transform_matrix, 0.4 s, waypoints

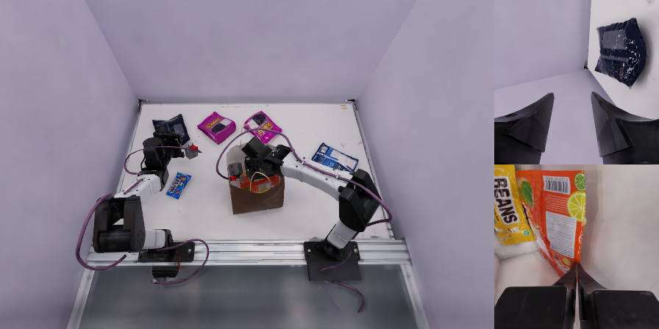R 287 -57 133, 36 20 -91, 90 19 39, 0. L 416 331 179, 94 -10 -33, -33 3 -94, 55. Camera -163 14 969, 49 -1 -87, -1 -100 1
right matrix: -0.250 0.899 0.358 0.287 0.962 0.187 0.201 -0.057 0.114 0.395 -0.912 0.133; gripper: 0.000
left matrix: -0.104 -0.330 0.938 0.416 -0.995 0.032 -0.099 0.331 0.002 -0.943 -0.332 0.179; gripper: 0.055

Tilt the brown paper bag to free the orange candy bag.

right matrix: -0.183 0.895 0.407 0.282 0.975 0.112 0.193 -0.064 0.127 0.432 -0.893 0.144; gripper: 0.051
left matrix: -0.105 -0.330 0.938 0.416 -0.994 0.033 -0.100 0.330 0.002 -0.943 -0.332 0.179
